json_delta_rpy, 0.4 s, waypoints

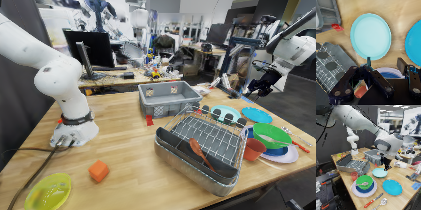R 654 -153 162, 10 40 -91, -22 -88 -41, 60. Camera 177 574 527, 80 -25 -55, -28 -96 3

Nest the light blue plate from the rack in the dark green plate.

{"arm": {"position": {"x": 1.3, "y": -1.5, "z": -0.6}, "rotation": {"roll": -0.1, "pitch": -0.2, "yaw": 0.0}}}
